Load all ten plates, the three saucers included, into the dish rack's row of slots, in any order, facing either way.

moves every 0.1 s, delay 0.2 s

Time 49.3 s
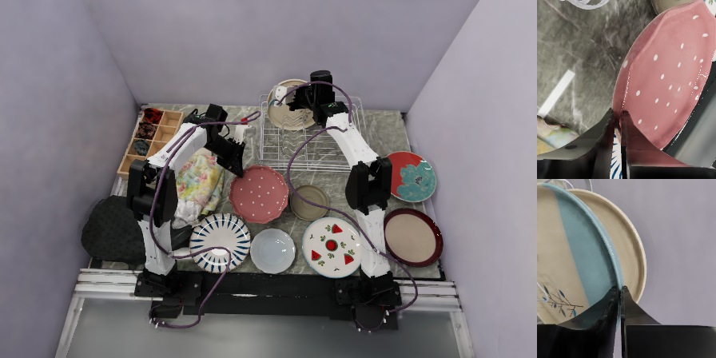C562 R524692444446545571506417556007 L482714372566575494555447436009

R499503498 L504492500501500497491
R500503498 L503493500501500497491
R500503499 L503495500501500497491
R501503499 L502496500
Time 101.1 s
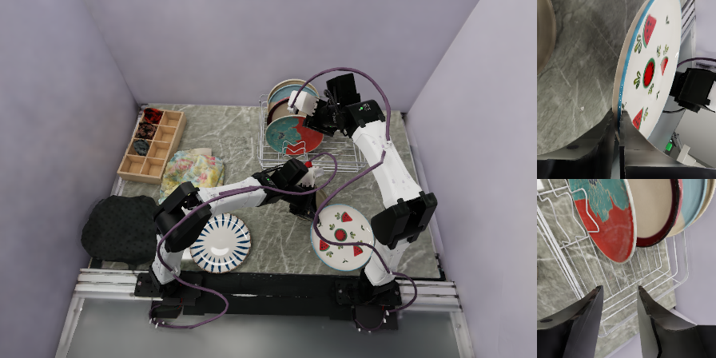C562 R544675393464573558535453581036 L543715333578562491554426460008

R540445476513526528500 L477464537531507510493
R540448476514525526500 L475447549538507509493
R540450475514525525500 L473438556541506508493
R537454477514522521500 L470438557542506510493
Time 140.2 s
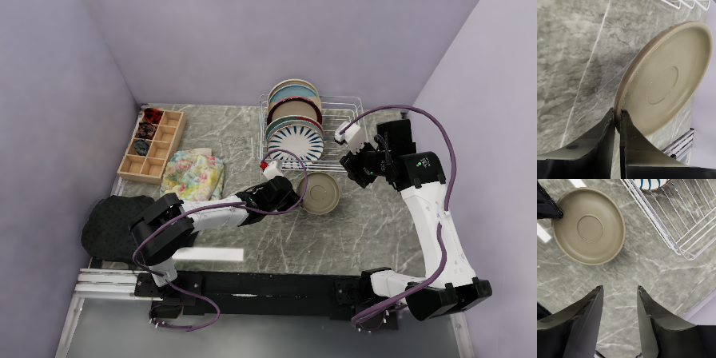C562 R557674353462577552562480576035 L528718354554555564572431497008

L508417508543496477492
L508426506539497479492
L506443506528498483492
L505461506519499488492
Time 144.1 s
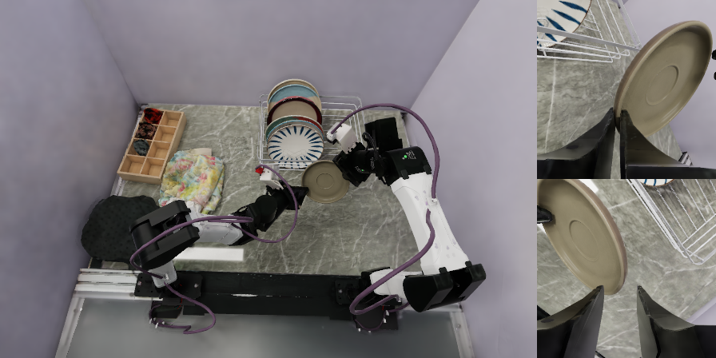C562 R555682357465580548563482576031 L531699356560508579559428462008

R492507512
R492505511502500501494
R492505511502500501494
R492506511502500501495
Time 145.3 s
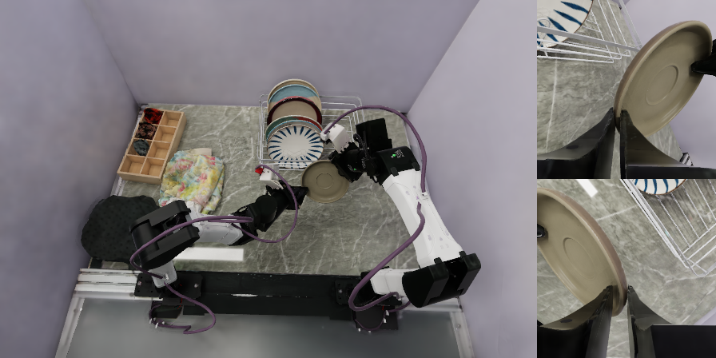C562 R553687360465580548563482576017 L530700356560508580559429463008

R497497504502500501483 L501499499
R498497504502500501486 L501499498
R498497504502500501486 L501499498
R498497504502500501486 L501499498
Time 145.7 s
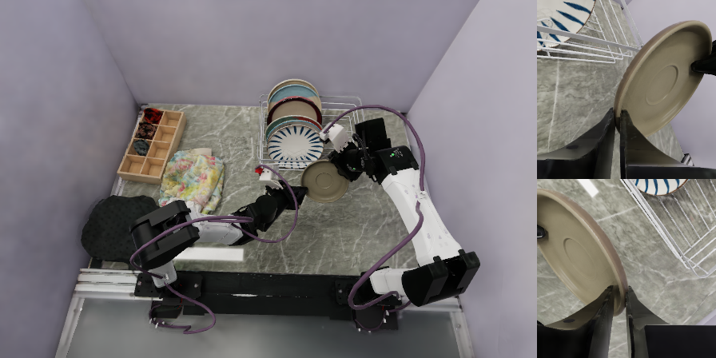C562 R552687361464580548563483576014 L530700356559508580560429463008

R498497504 L501499499
R499497504 L501499499
R499497504 L501499499
R499497503 L501499498
R499497503 L502499498
R499497502 L502499498
R499497502 L502499498
R499497502 L502499498
R500497502 L502499498
R500497502 L502499498
R500498502 L502499498
R500498502 L502499498
R500498502 L502499498
R500498502 L501499498
R500498502 L501499498
R500498502 L501499498
R500498502 L502499498
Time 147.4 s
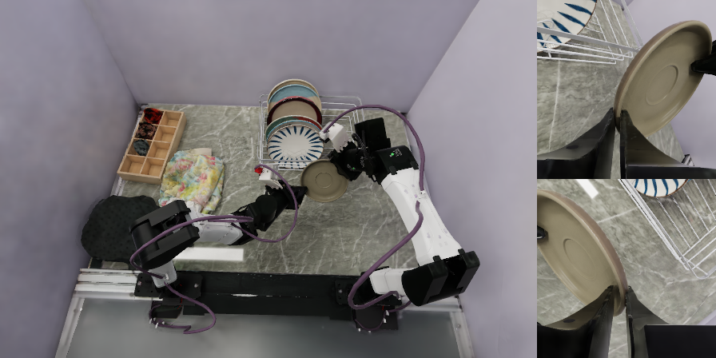C562 R552687361464580548563483576014 L530700356559508581560429463008

R500498502 L502499498
R500498501 L502499499
R500498501 L502499499
R499495503502500501490 L499511498499501504514
R497492504503500502490 L497523497497501509514
R497492503503500502490 L491521491497500508513
R499496498500500501489 L483521487497497509500
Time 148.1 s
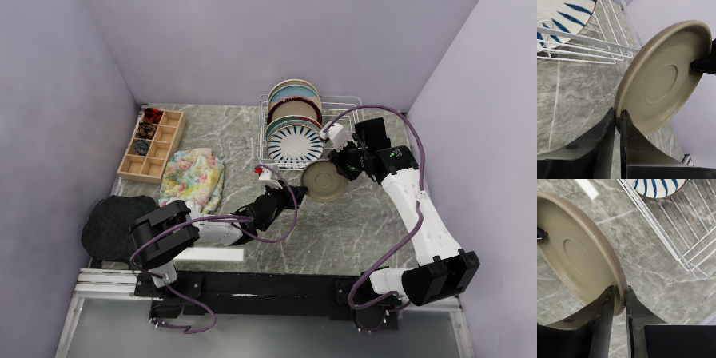C562 R551686363463578550563481575011 L531699356560507579558428462020

R500497497500500501489 L474523478497496510500
R500499494498500501491 L466520474497494511500
R501497495500499496492 L446523491495488516514
R502496497503499491492 L430530508493482522514
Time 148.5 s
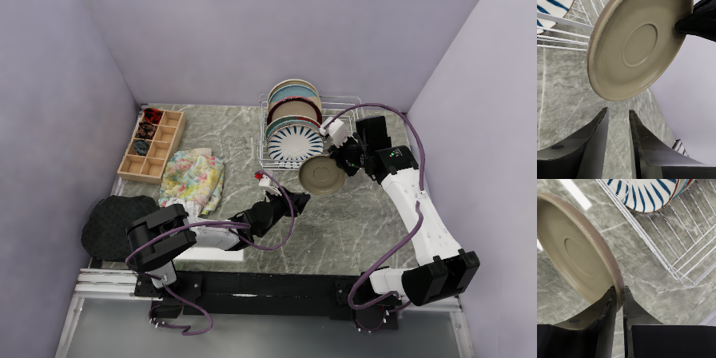C562 R551684366462574555563477574009 L530698346567505574553427457022

R495483507511496486492 L422523531493479524510
R487471515519494482492 L418518546492477526500
R482462521525493480492 L415511556491474526500
R481458523527493479492 L416509555490474526500
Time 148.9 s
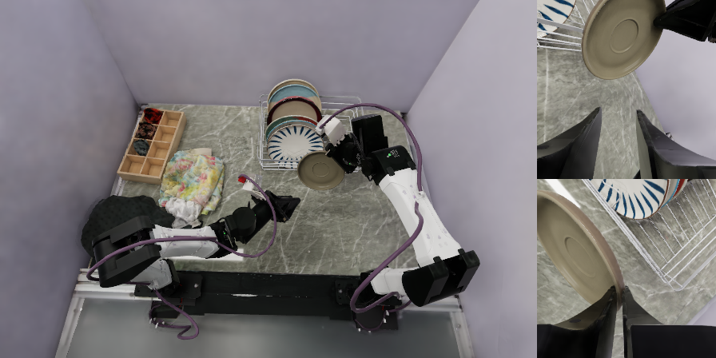C562 R548680369466572561558465573009 L516688348562502579554426459035

R483457523528495478492 L416508552489475526500
R485455523528496477492 L414510549487475525500
R485457521528497477492 L411514546485474525500
R485459519527497476492 L410515543484474524500
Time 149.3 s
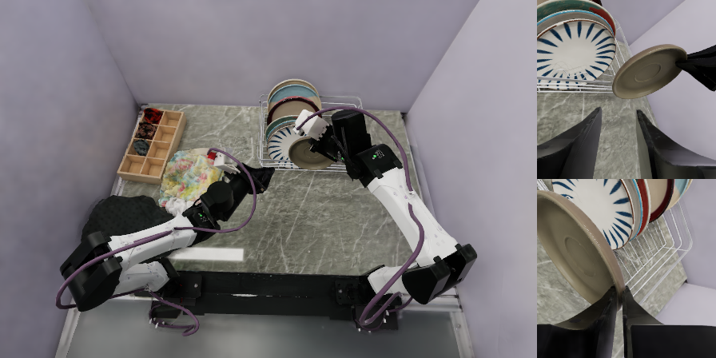C562 R539668377470558576542437565009 L496674364545502589563428469035

R484470518525497475492 L415516539484475522500
R482479517523498474492 L420517535483476520500
R482497514518498475492 L436529526482479517500
R483513511513498475492 L449539519482482515500
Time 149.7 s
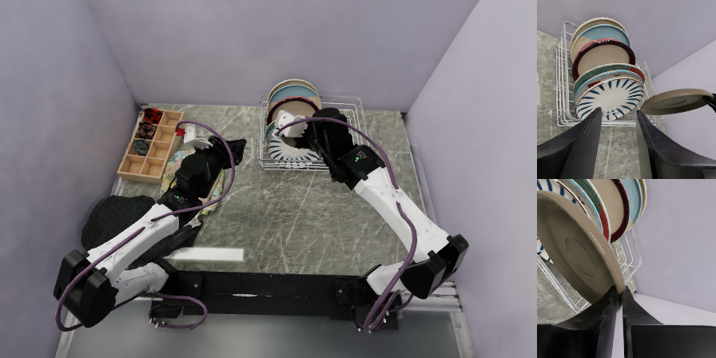C562 R531659384474544586523416549009 L475664378528504596571432482035

R490528505505498480492 L464548512481485514500
R496535501498498484492 L470551509481487514500
R502526498496500489492 L473547506483488513500
R505515496497501492492 L473542505484488513500
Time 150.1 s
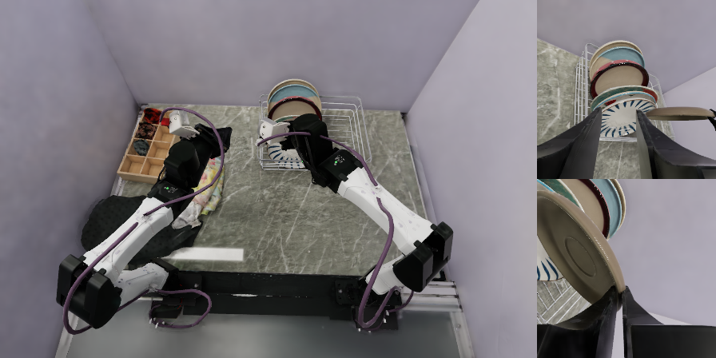C562 R524663388476540589506409542009 L470663381522506597573433488035

R505510495498501494492 L472540505485488513500
R506510495498501494492 L472540505485488513500
R506510495498501494492 L475538504485489512500
R506510495498501494492 L480533501487491510500
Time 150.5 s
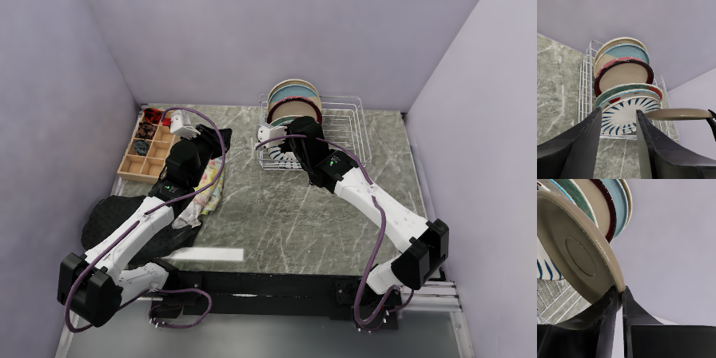C562 R524664388476540588504410542009 L468665382520509598575435490035

R506510495498501495492 L485526498489493507500
R506507496498501496492 L489520497492495505500
R505504497498501497492 L493515497493497503500
R504500497 L497511497495499502500
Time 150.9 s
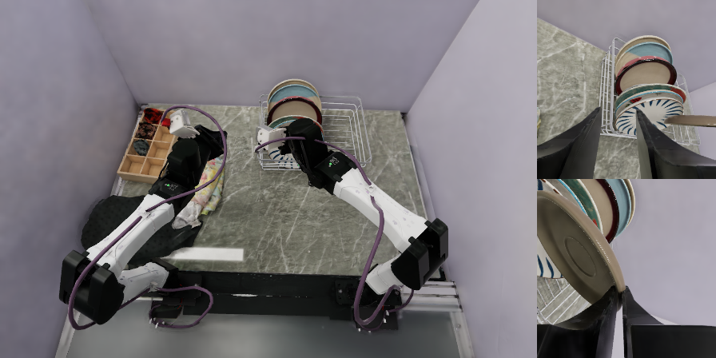C562 R524667387478542588501410544009 L464671383513517598580440500035

R503499498 L499507498497500501500
R502497498 L500503499
R501496499
R500495499
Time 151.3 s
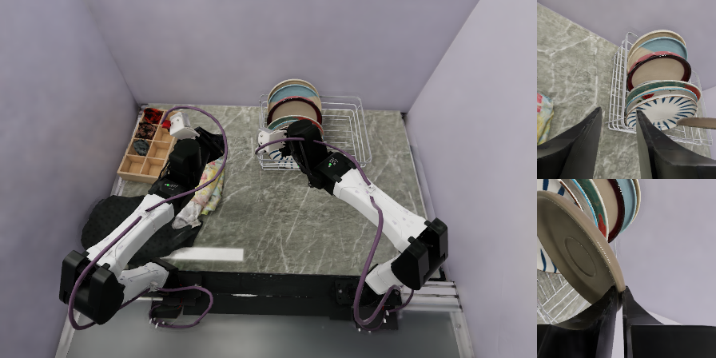C562 R525668387479544587499411545009 L462674382511522597581442504035

R500494500 L502499500
R500494500 L502499500
R500494500 L502499500
R500494500 L502499500
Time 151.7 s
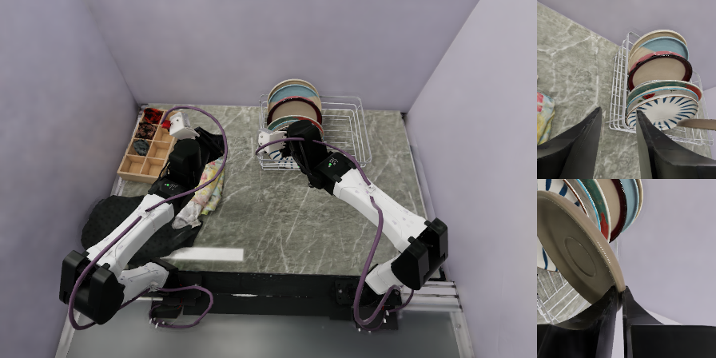C562 R526668386480545587498411546009 L462674383510522597581442504035

R500494500 L502499500
R500494500 L502499500
R500495500 L501499500
R499496500
R499497501
R499498501
hold
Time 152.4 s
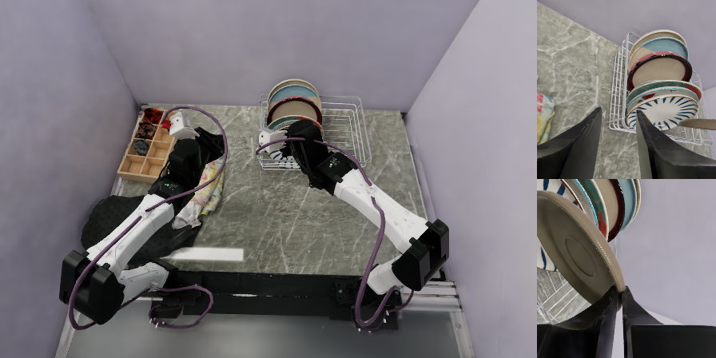C562 R526668386479544587499411545009 L462674383510522597581442504035

hold
hold
hold
hold
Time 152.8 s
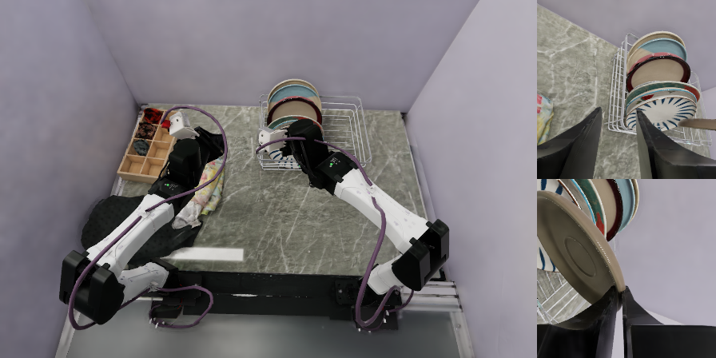C562 R526667386479544587499411545009 L462673383511521597581442504035

R502515503497504498492
R505529506494508496492
R507540508492511493492
R507551510490512491492
R505555510489511490492
R504552508490509490492
R502544506491506492492
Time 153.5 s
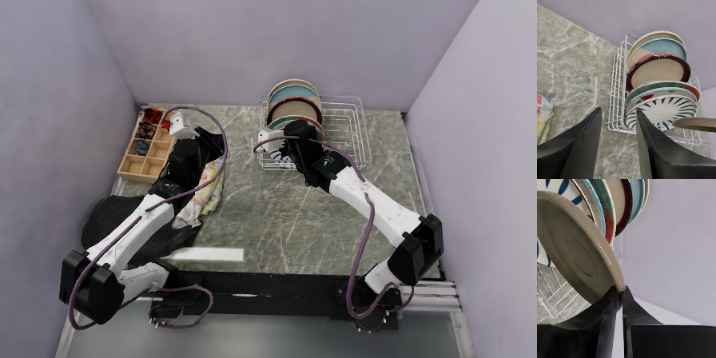C562 R527675389488549586499413549009 L462674383511521597581442504035

R500539505492504493492
R498539505494503494492
R497540506496503495492
R498533503500503499492
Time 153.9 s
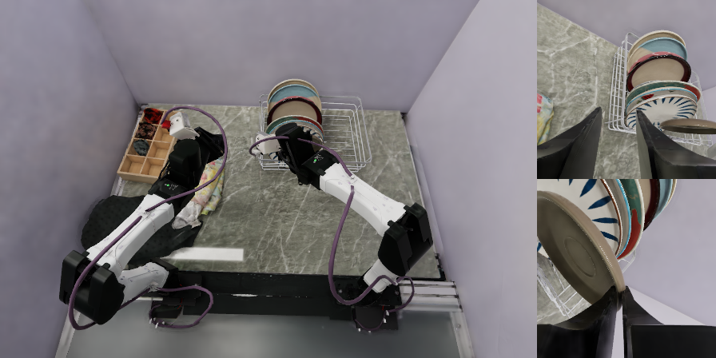C562 R527683390492554584497416554009 L462674383511521597581442504035

R499527499504502502492
R501531495504502502492
R502531494504502501492
R502529496504502500492
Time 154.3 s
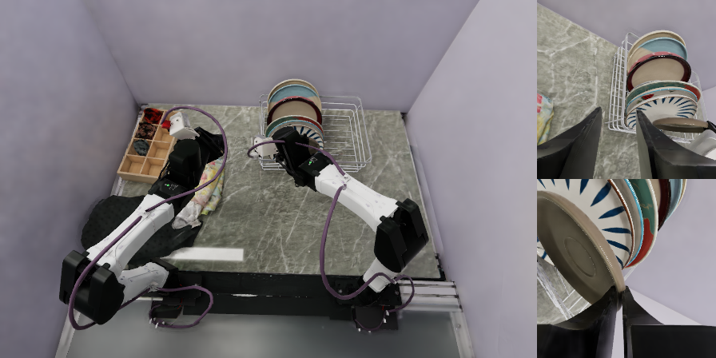C562 R525691391493554584497416554009 L462674383511521597581442504035

R503527498503502499492
R503527500502502497492
R504526500501502496492
R504528499500501496492
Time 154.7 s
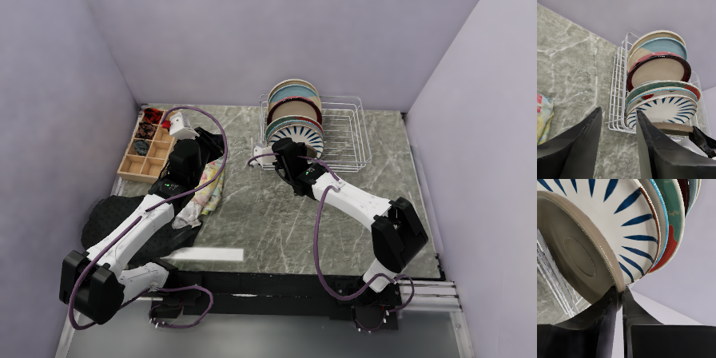C562 R525696390492551586498414551009 L462674383511521597581442504035

R505531499499501495492
R505533500498501495492
R506533500497502494492
R506533500497502494492
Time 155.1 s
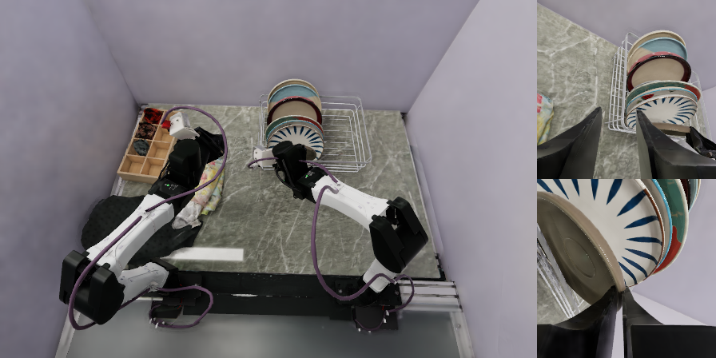C562 R525698390491549586498413549009 L462674383511521597581442504035

R507533500497502494492
R507532499497502494492
R508529499497502496492
R508526500497502497492
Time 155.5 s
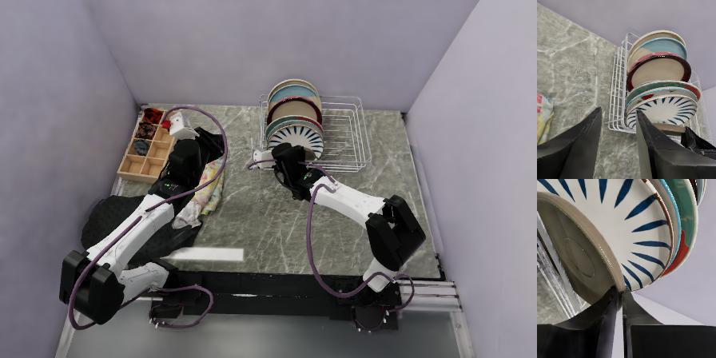C562 R524701390491550586498413550009 L462674383511521597581442504035

R508525500497502497492
R507524499497501497492
R506524499497501497492
R506524499497501497492
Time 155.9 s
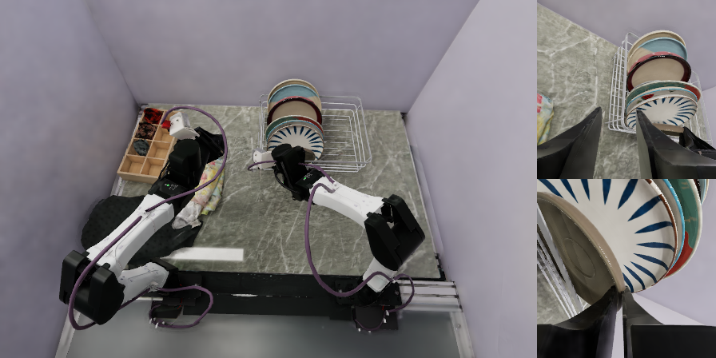C562 R524701390491550586498413550009 L462674383511521597581442504035

R505521499497501497492
R505515499497501497492
R505508499498501498492
R505505499
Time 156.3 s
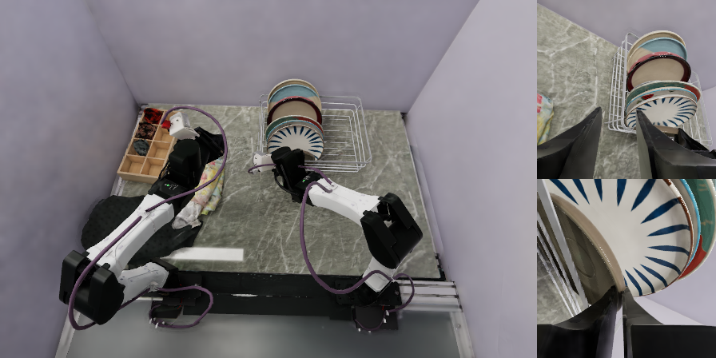C562 R525706390492551586497414550009 L462674383511521597581442504035

R505505499
R505505499
R505505499
R504505499
R504505499
R504505499
R502504498
R502504498
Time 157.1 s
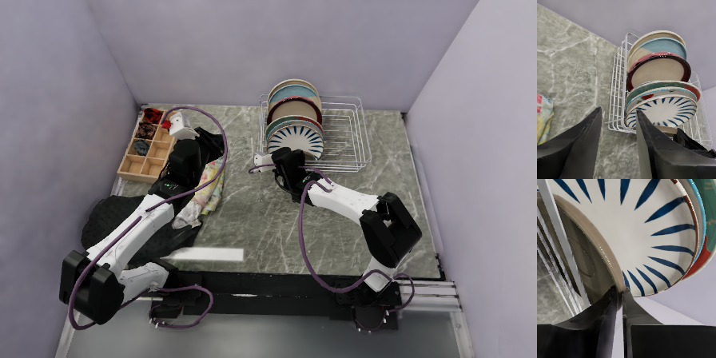C562 R525706390492551586497414551009 L462674383511521597581442504035

R496501498499498500514
R489499498500497502514
R490499498500497502513
R489498498500497502500
R493497489499498501500
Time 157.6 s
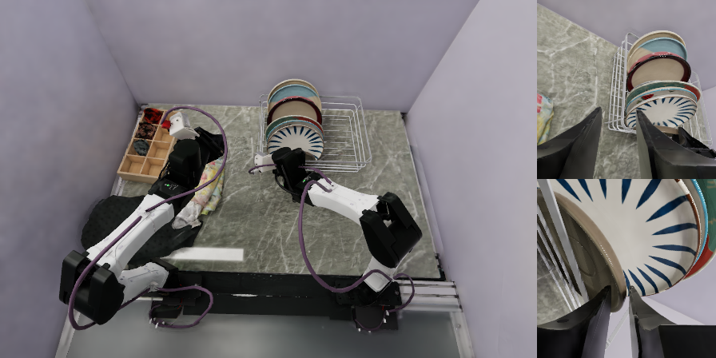C562 R526706390493551586497414551021 L462674383511521597581442504035

R497496480499499501500
R500491469498500500500
R502482461
R503474452499500500514
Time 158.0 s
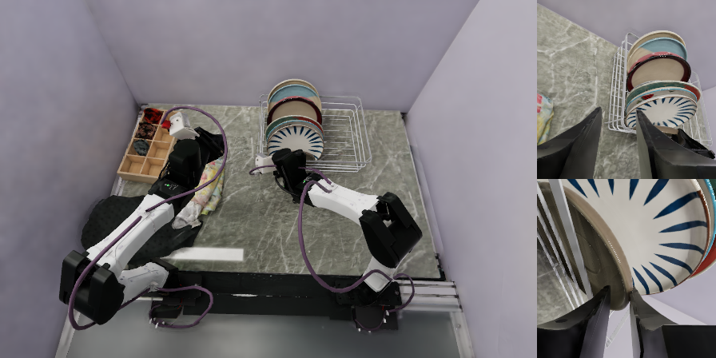C562 R527708389494552585496415552022 L462674383511521597581442504035

R503471448499500500514
R499451451502499504511
R496436455504499507500
R493448466503498506500
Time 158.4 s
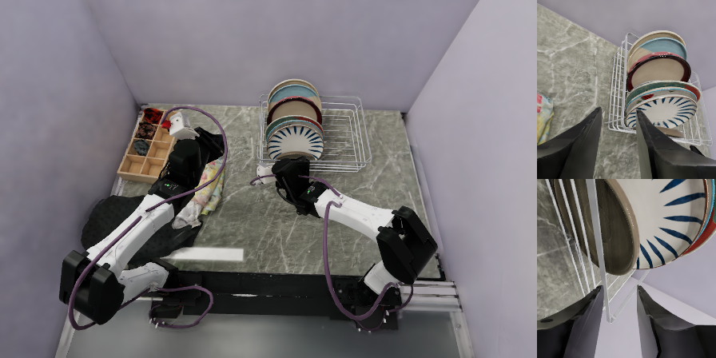C562 R528701375495553584494416553036 L462674383511521597581442504035

R489463477502497506500
R489480488501497504500
R491489492500498503500
R490487494501498504500
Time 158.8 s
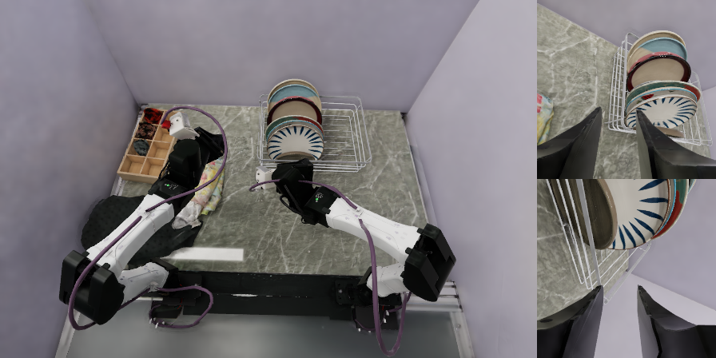C562 R528691367493552585495415552036 L462674383511521597581442504035

R489486495502498505500
R488485495502497505500
R488484495503497505500
R489485496503498505500
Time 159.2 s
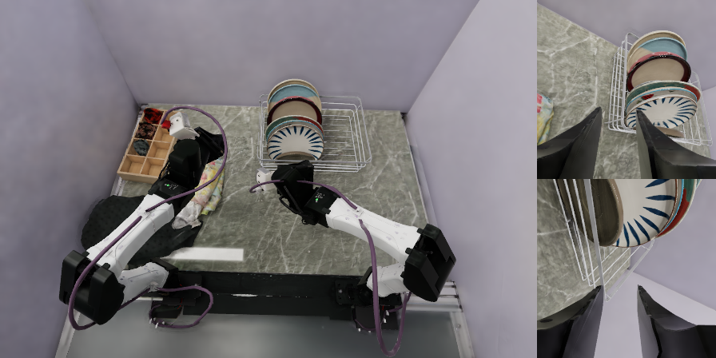C562 R528692367494553585495415553036 L462674383511521597581442504035

R493486499502499505500
R497489500502500504500
R500493500
R501498500
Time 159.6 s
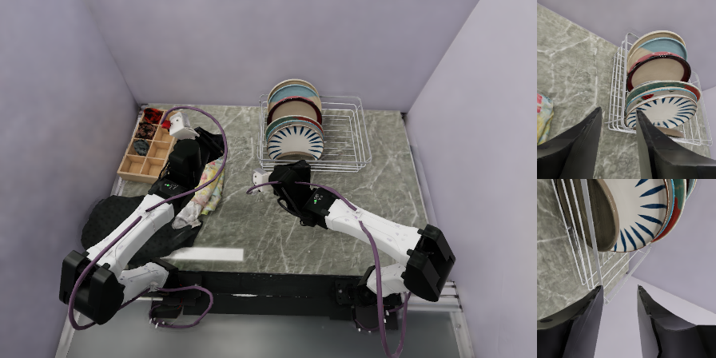C562 R525689366491552585496414551036 L462674383511521597581442504035

hold
R500502500
R500502500
R500502500
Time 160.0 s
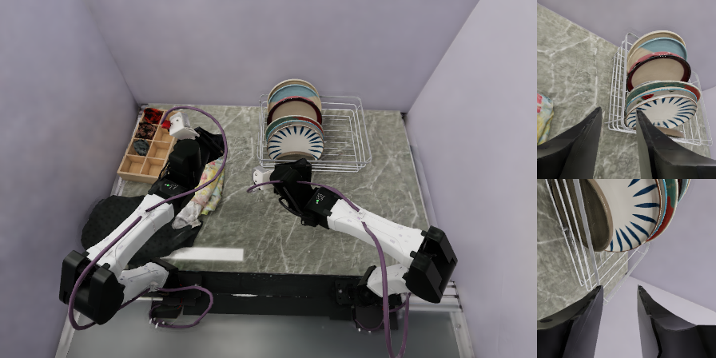C562 R525687366490550586498414550036 L462674383511521597581442504035

R500502500
R500502501
R500502500
R500502500
R500502500
R500502500
R500502500
R500502500
R500502500
R500502500
R500502500
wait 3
R500502500
hold
R500502500
R501502500
R500502500
hold
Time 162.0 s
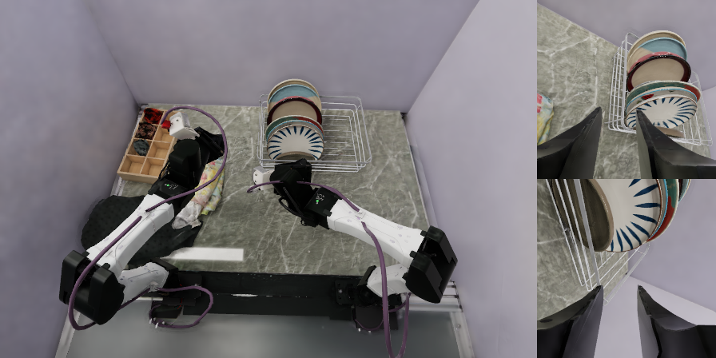C562 R525687366490550586498414550036 L462674383511521597581442504035

done
